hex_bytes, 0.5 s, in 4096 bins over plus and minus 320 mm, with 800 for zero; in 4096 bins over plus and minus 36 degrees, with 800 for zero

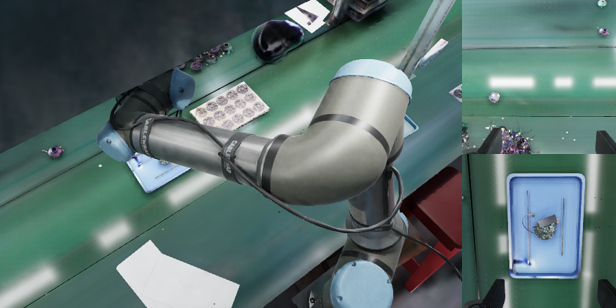R -228 846 553, 0 100 0, 57 0 -82, 87. L -522 580 56, -28 87 41, 83 1 56, 88. Camera 1023, 0 86 51, 100 0 0

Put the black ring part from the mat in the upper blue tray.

done
